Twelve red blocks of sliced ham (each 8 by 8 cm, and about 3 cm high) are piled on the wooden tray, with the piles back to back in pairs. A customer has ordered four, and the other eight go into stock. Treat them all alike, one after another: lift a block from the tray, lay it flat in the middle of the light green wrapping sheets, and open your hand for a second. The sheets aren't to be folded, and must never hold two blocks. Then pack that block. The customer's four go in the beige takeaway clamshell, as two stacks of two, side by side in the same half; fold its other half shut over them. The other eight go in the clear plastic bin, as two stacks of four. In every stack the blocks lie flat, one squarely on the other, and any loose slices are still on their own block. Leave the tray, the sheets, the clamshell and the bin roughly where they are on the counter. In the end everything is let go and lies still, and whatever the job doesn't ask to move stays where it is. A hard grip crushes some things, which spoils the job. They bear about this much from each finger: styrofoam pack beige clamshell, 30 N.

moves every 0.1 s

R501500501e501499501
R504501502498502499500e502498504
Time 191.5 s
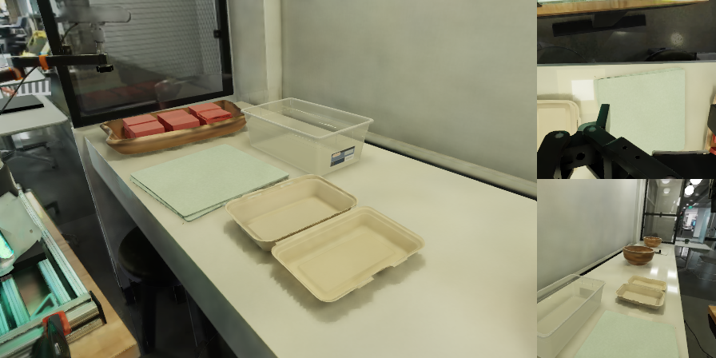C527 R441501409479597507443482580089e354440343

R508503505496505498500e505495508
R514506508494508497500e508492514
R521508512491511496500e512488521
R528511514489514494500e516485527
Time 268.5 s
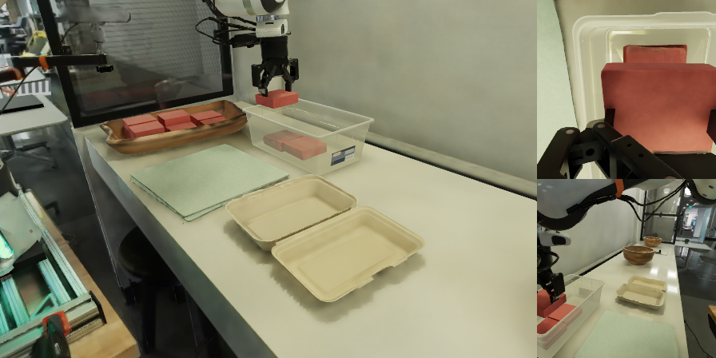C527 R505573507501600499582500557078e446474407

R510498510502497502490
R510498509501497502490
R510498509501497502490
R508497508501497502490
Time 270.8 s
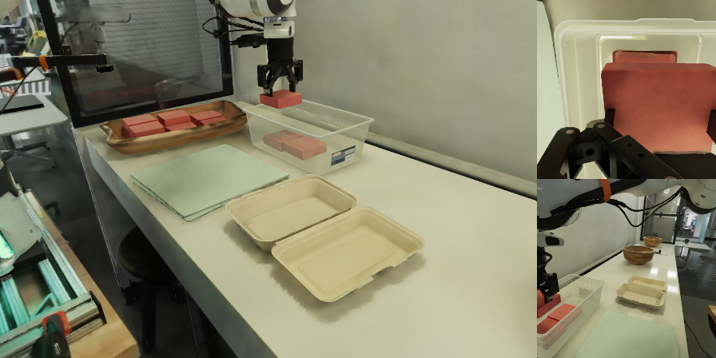C527 R507575510498600499581502559078e447480411

R502540498
R504542499501499497490
R506540500501499496490
R506533501501499495490
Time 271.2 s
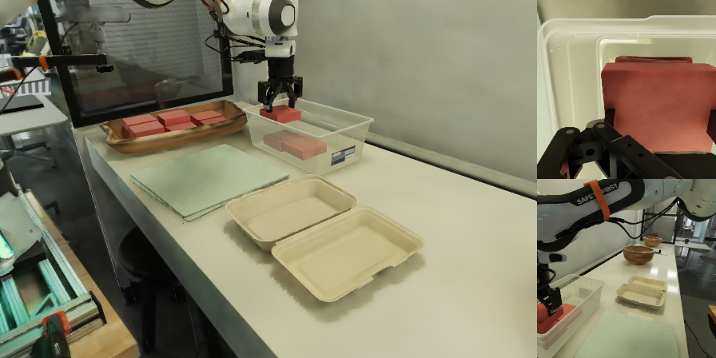C527 R506587509496600499581504559078e449485411

R506526501501499495490
R506520501501499495490
R506516500500499495490
R506513500500499495490
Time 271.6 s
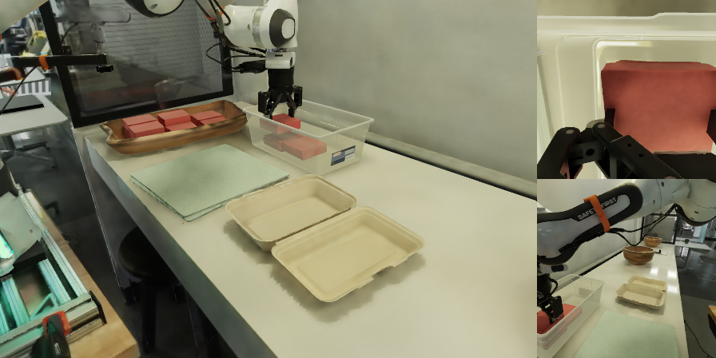C527 R506593509495600500581504559078e450488412

R506512500500499495490
R506511500500499495490
R506511500500500495490
R506512500501500495490
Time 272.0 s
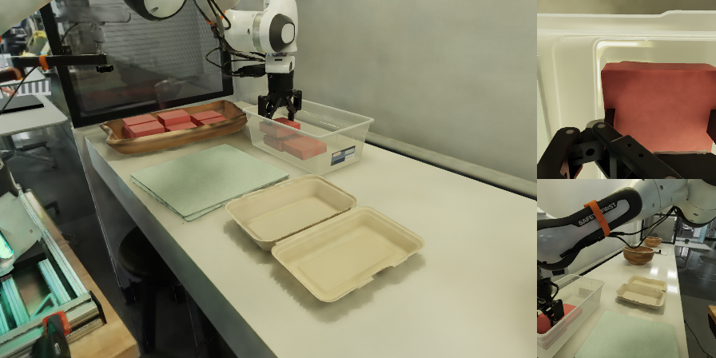C527 R506595509495600499580504559078e450489412

R506509500501500495490
R506507500501500495490
R506504500500500495490
R506503500500500495490
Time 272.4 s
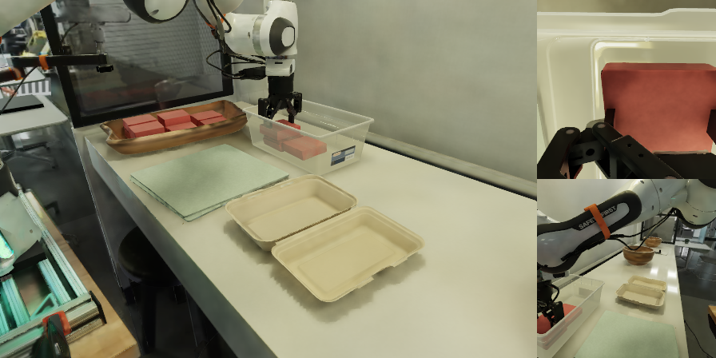C527 R506597509495600500580504559078e450490412

R506502500500500495490
R506502500500500495490
R504502499500500496490
R501502499
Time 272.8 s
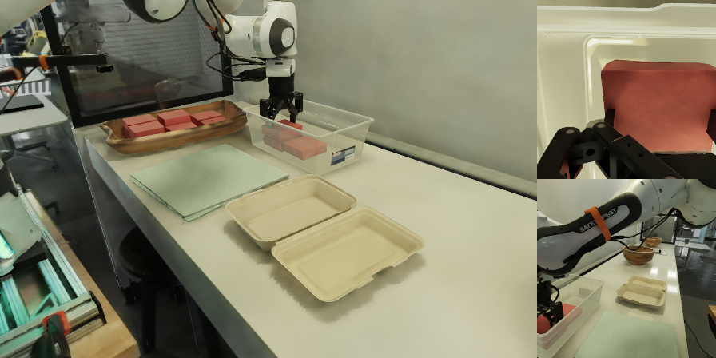C527 R507597509498600500580501560078e450490413

R499501498
R499499498
R499498498
R500497498
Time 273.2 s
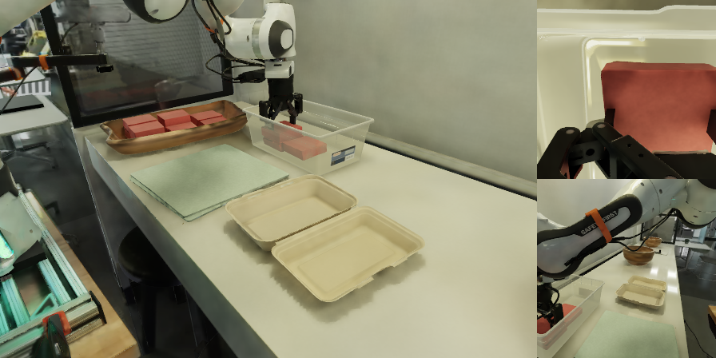C527 R507598509499600500580500559078e450490413

R500497498
R500497498
R500497498
R499498498
hold
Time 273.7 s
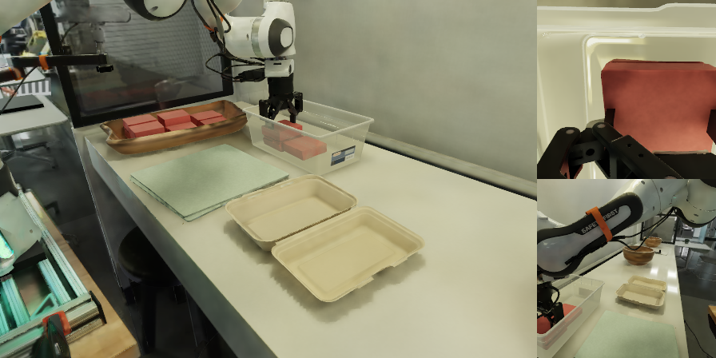C527 R507597509500600500580500560078e450489412

hold
hold
hold
hold
hold
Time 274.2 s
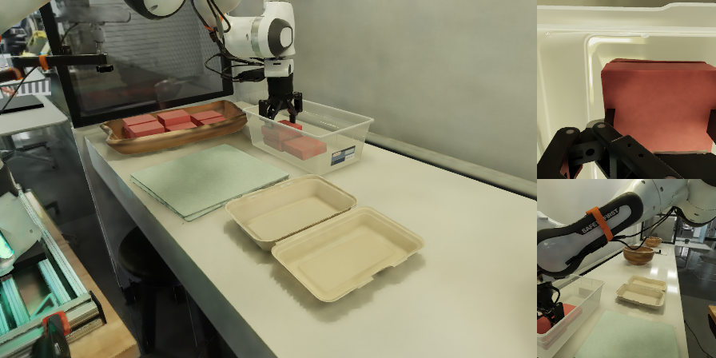C527 R507597509500600500580500560078e450489412

R500500500500500500514
R500500500500500500510
R500500501500500500510
R499500501500500501505
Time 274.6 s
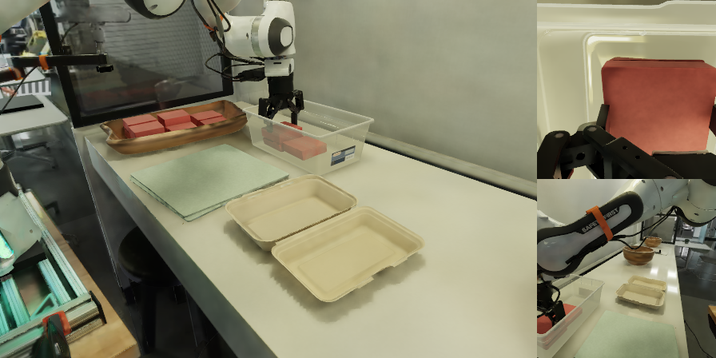C527 R508597509500600500580500560089e450489412

hold
R498503500
R497492499
R496481498
R497460499
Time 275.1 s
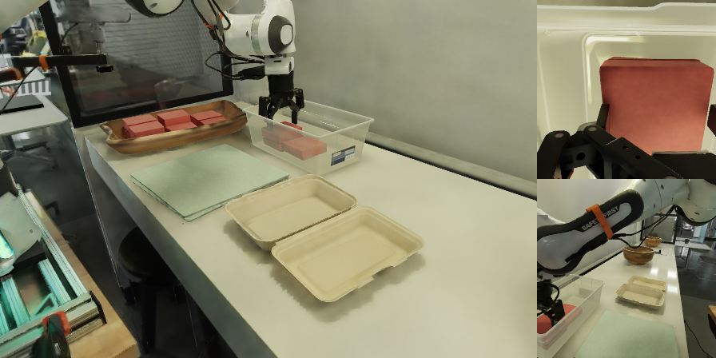C527 R508595509501600500580499560088e449487412

R497441499
R494436498500500502500
R490438497501500503500
R478451496503500504500
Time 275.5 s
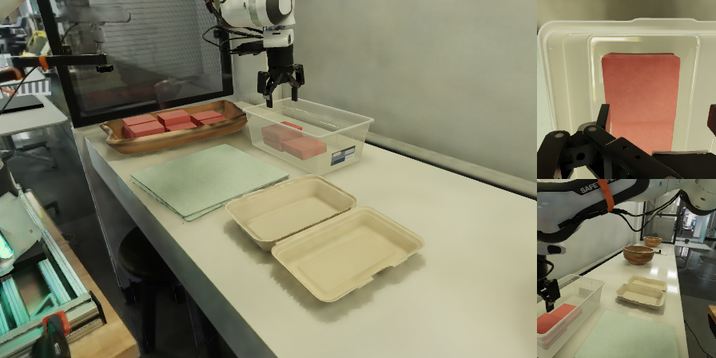C527 R508577511501600502581498558088e447479409

R469462495504500506500
R458477495505500507500
R453486497507501507500
R449496499508501507500
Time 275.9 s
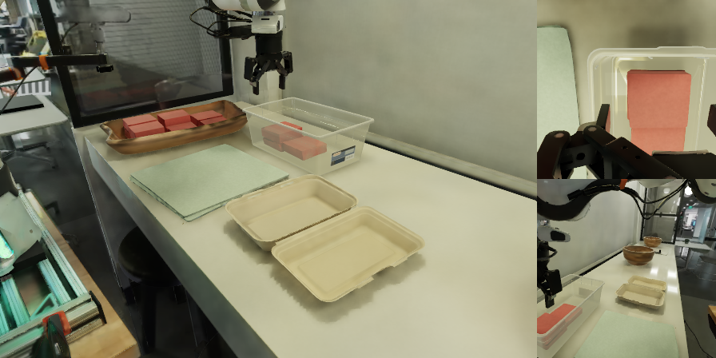C527 R497569511495600507581500558088e446471404

R448502499509502507500
R449505499509502507500
R449505500510502506500
R450503501510502506500
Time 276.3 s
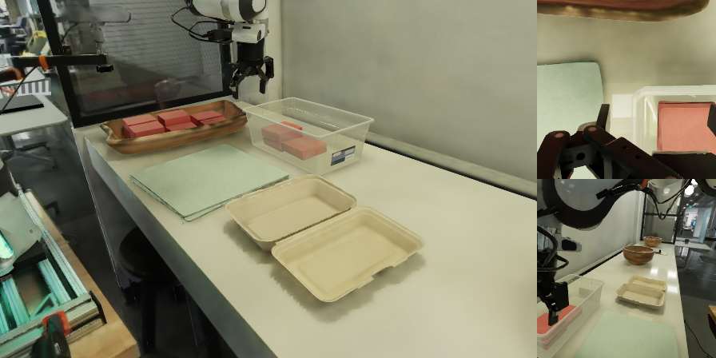C527 R482572512488598516582500558088e445466398

R451502502510502506500
R451501502510503506500
R452500503511503506500
R453499504511503506500
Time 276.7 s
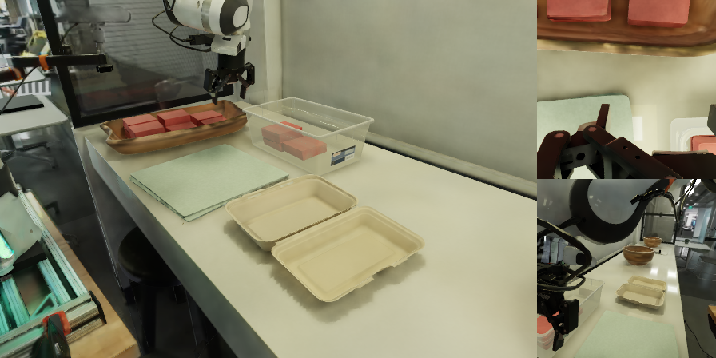C527 R466575513482595525583501556088e445463394

R453499505511503506500
R454499506511503506500
R455498507511503506500
R455498507511503506500
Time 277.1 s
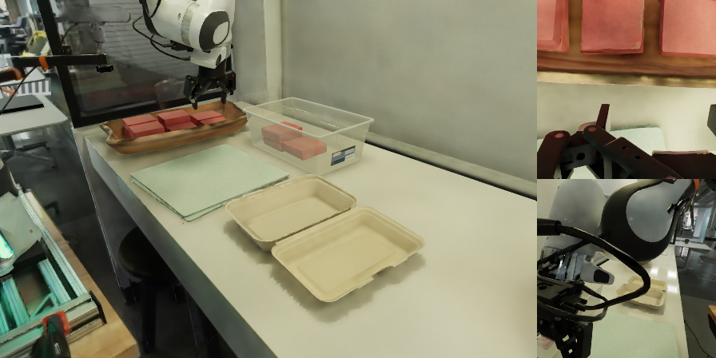C527 R451578513477591534584501555088e445462390

R455497508511503506500
R456497509510503506500
R456497511509503505500
R456497512508502504500
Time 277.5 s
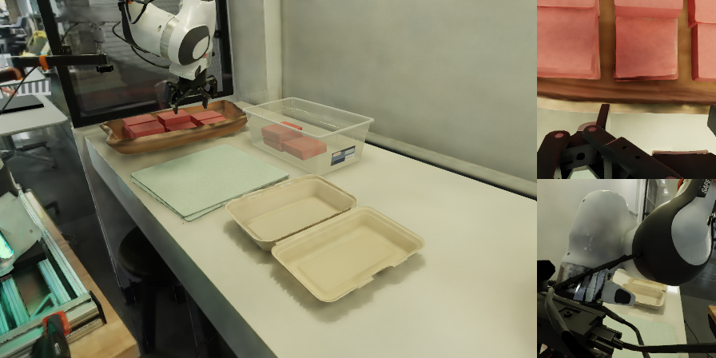C527 R437580513473587540584501554088e445462390

R456497514508502504500
R456498515506502502500
R455499516505502501500
R457500516504502500500
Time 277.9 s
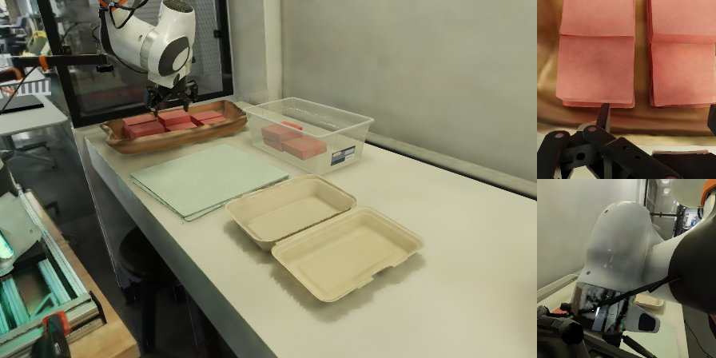C527 R422581514469584544585503553088e444462393

R460502515503501498500
R465502514502501497500
R471501514501501497500
R477500514502502497500
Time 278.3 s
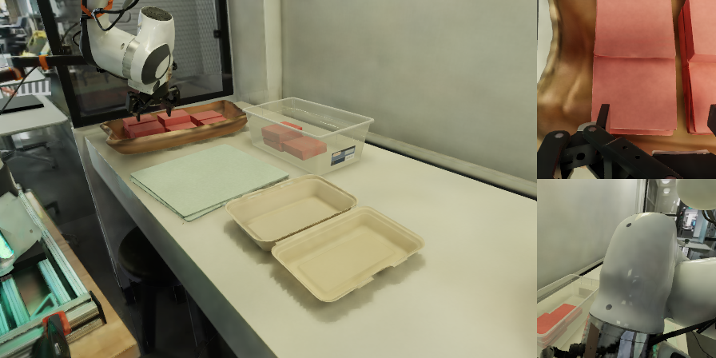C527 R409584515469584545584503553088e440460400

R487497513502502497500
R491498513502502498500
R494499512502501498500
R494501513
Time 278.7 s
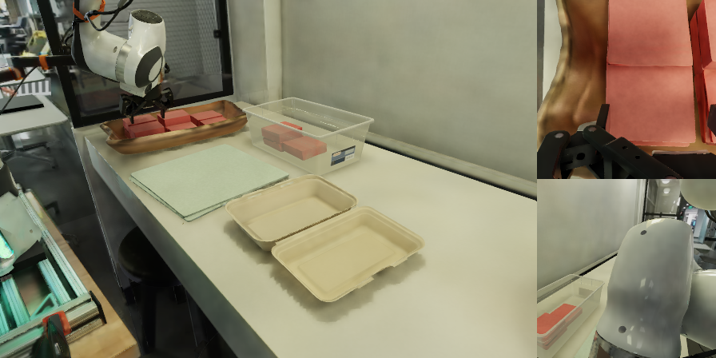C527 R404586515470584545585502553088e437460404

R494501513
R494500513
R495500513
R497501513
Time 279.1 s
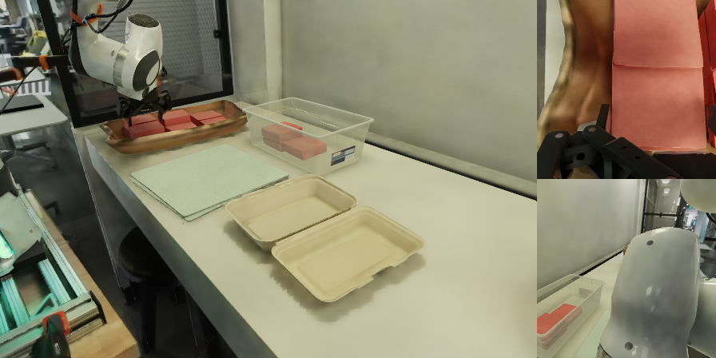C527 R403588515470584545585502553088e436460406

R498503513
R498501513
R499499513
R499496514
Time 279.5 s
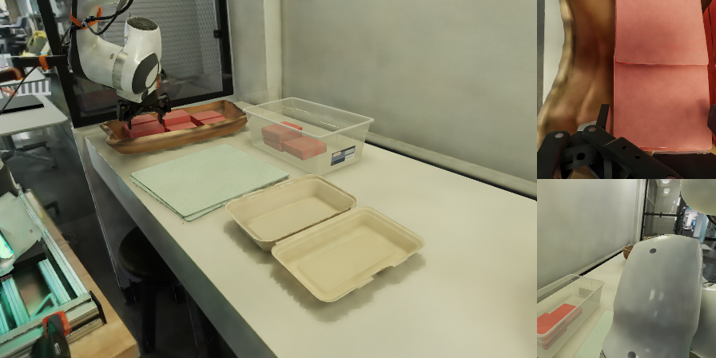C527 R402590515471585544585501553088e435460408

R499496514
R499495514
R499495514
R500496513
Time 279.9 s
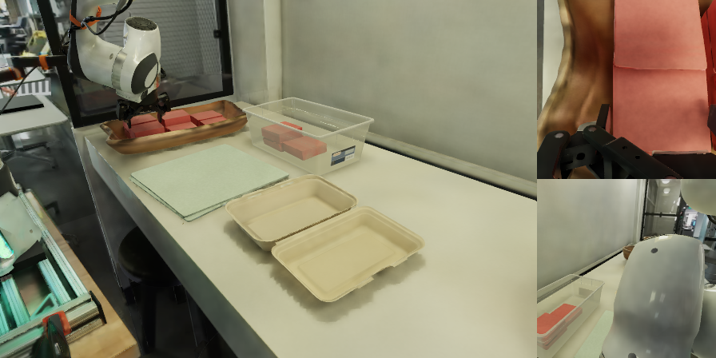C527 R402589516471584546585501553088e435460408

R501497510
R502499507
R502500503
hold
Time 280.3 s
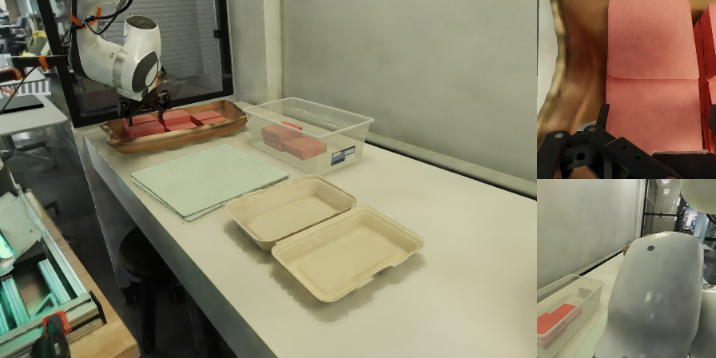C527 R402588518472584547585500552088e434460409

hold
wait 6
R499504500
R500507500500501500500
R500511501
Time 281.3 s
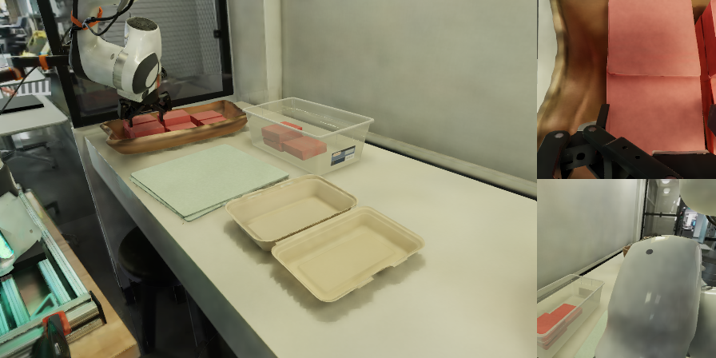C527 R402590518471584546585500552088e435461410

R500512502
R499509503
R499507504
R500507504
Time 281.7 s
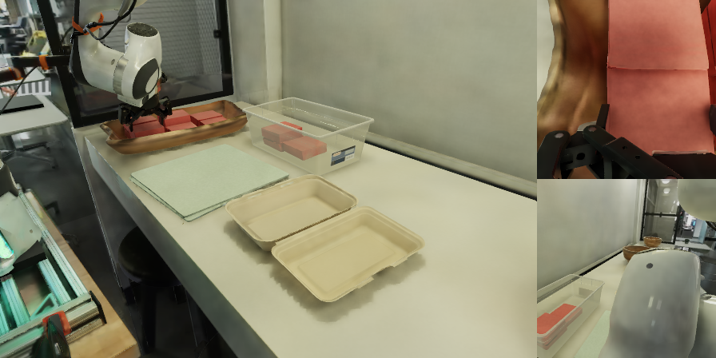C527 R402593517472584546586501552088e435462411

R500506504
R499507503
R499507503
R499505503
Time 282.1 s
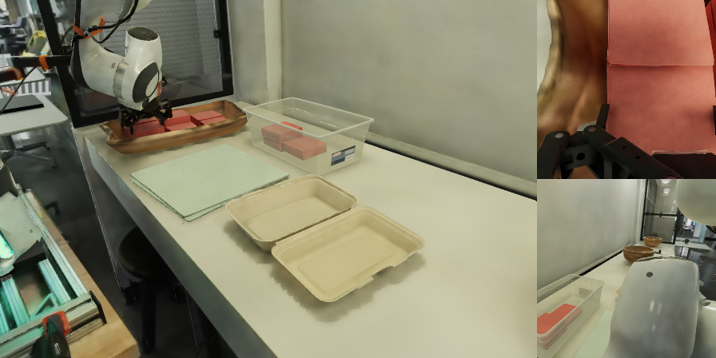C527 R402595517472584546586501551088e435464413

R499503504
R500501504
R500500504
R501499504
R501499504
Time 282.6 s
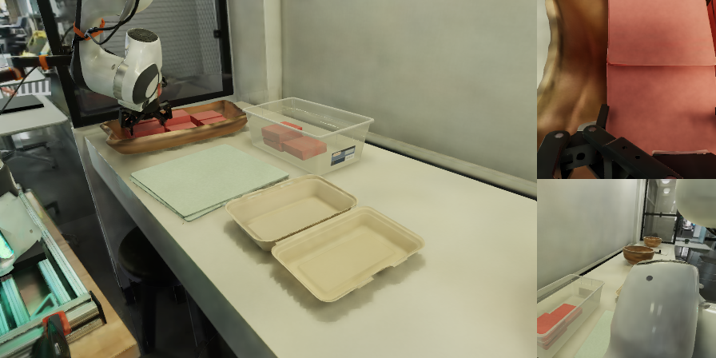C527 R402595517472584546586501551088e435464413

R500500503
hold
hold
hold
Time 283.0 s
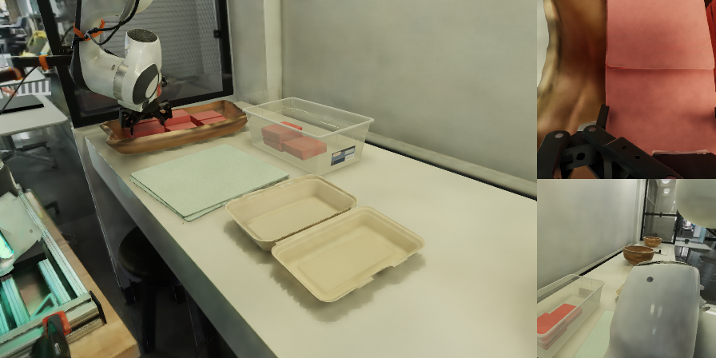C527 R402595518472584547586500551088e434464414

hold
hold
R501500500500500500460
R500500500500500500460
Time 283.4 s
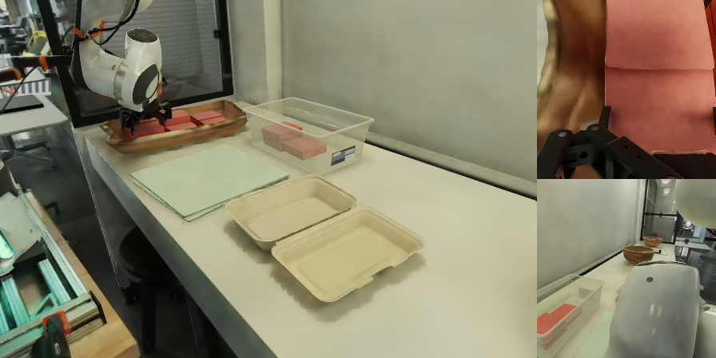C527 R402595518472584547586500551082e434464414

R500500499500500500460
R500501499500500500460
R500500499500500500460
R500500499500500500460
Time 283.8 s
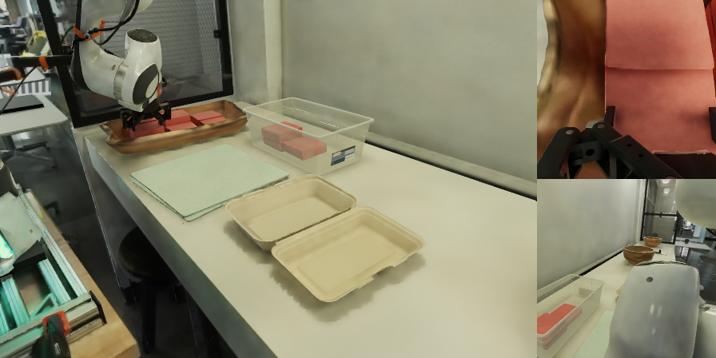C527 R402595518472584547586500551079e434464413

R501489498
R502478498
R507466492
R512456485
R522459471
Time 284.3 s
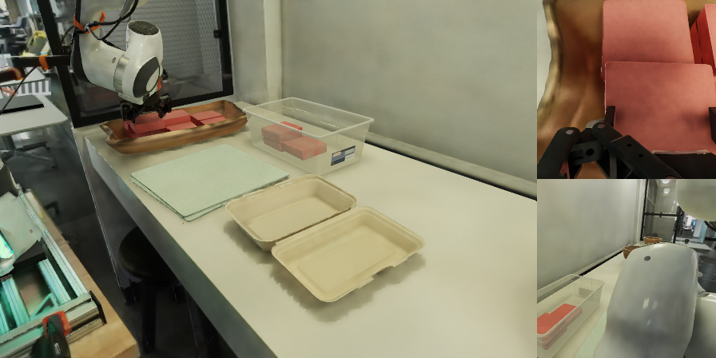C527 R403588520471582549586501550078e436462409

R528465460497499498490
R532479452497498497490
R532489449497498497490
R530496449497497498490
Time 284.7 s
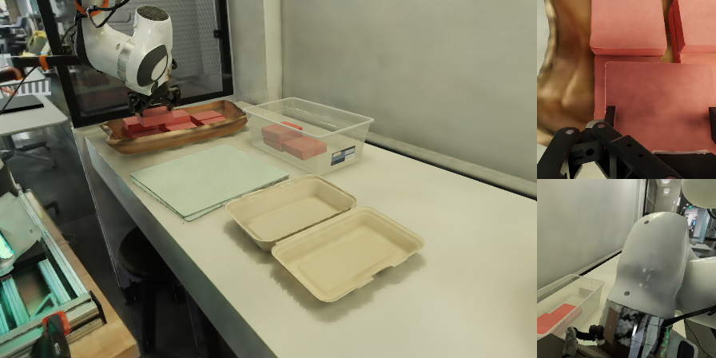C527 R412582511472582549587501549078e440458396

R528498451498496498490
R528498453498496498490
R528498455499495499490
R526498457499495499490
